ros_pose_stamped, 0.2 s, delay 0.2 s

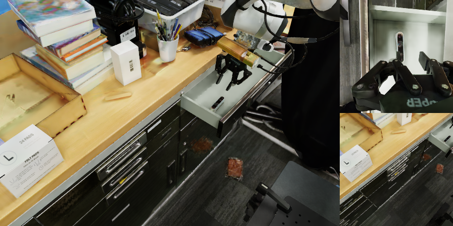R 537 -326 293, 12 35 -93, 99 4 14, 39. Camera 165 355 935, 47 -50 -73, -73 -69 0
pose: {position: {x: 0.5375, y: -0.3259, z: 0.2930}, orientation: {x: -0.673, y: -0.716, z: -0.171, w: 0.075}}
gripper: {position: 0.0386}

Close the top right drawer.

pose: {position: {x: 0.4068, y: -0.3249, z: 0.3025}, orientation: {x: -0.633, y: -0.719, z: -0.285, w: 0.043}}
gripper: {position: 0.0271}
